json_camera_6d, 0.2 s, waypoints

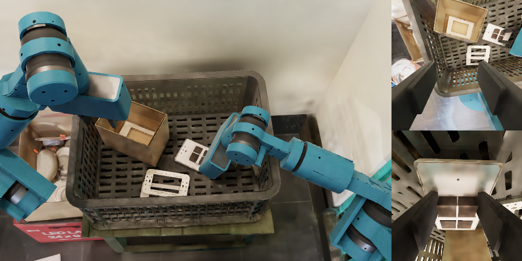R 36 74 1037, -27 33 90, -44 79 -42, 40. L -185 -22 778, 2 34 94, 99 14 -8, 46. Camera 1542, 0 -46 -89
{"right": {"position": [0.036, 0.074, 1.037], "rotation": [0.857, 0.511, 0.064, -0.441, 0.792, -0.422], "gripper": 0.040}, "left": {"position": [-0.185, -0.022, 0.778], "rotation": [0.154, -0.929, 0.337, 0.988, 0.137, -0.075], "gripper": 0.046}}

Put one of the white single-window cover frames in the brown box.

{"right": {"position": [0.036, 0.079, 1.046], "rotation": [0.860, 0.507, 0.061, -0.438, 0.794, -0.422], "gripper": 0.025}, "left": {"position": [-0.186, -0.022, 0.779], "rotation": [0.157, -0.928, 0.337, 0.987, 0.139, -0.077], "gripper": 0.046}}
